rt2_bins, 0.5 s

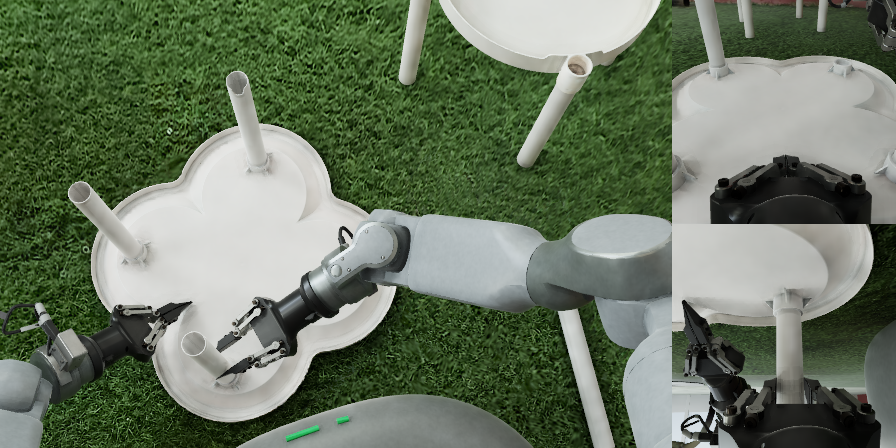R 320 123 114, -24 88 -41, -97 -26 0, 28. L 441 158 22, 34 -78 -53, -92 -40 -1, 0. Camera 119 8 1248, 30 -8 -95, -26 -96 0

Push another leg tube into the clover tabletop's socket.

0 127 126 122 128 128 128 255 128 128 125 128 128 128 255
